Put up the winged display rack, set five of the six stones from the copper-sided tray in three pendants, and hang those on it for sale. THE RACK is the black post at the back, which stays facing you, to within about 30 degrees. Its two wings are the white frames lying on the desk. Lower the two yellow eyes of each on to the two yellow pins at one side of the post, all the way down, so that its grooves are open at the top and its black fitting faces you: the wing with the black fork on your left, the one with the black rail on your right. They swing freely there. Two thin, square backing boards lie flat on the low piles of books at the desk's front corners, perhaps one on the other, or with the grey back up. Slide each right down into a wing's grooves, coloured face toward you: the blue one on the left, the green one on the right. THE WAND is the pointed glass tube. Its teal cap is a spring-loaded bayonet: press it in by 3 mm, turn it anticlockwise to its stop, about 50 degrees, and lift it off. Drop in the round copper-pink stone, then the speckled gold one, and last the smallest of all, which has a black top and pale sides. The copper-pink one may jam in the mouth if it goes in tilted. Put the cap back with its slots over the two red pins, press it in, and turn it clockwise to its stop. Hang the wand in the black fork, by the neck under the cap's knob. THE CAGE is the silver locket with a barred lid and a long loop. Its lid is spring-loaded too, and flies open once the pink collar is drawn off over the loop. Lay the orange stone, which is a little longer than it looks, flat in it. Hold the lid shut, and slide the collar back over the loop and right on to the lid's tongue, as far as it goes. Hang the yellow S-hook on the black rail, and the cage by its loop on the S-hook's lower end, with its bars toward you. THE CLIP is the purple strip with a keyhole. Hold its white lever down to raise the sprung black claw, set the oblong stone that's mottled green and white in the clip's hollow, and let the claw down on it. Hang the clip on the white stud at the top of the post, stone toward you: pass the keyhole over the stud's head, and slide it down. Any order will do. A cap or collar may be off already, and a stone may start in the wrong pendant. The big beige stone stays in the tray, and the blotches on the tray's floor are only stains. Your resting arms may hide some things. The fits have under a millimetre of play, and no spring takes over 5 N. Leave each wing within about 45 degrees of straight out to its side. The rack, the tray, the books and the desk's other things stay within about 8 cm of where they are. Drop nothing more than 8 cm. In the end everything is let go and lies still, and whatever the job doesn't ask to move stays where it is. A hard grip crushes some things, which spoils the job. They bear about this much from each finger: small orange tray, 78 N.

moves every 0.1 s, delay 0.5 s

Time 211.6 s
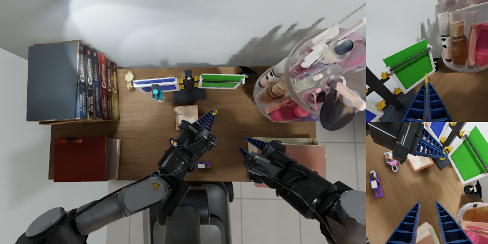C585 R538637244455575548544472586028e615543186 L518638269557522579577521439003e420606188

R524507497501520517500 L511501523
R508500500502509509500 L506501513
R503502499500503502500 L503498505e501496508
L501498501e499497506
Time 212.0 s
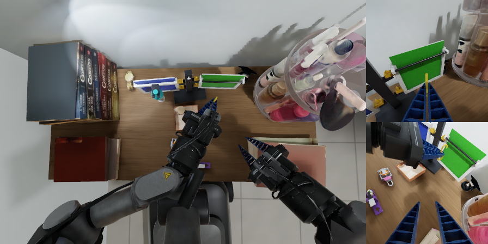C585 R540636245451561562569484571028e614557164 L519638280543531585588504453003e429607192

hold
hold
hold
hold
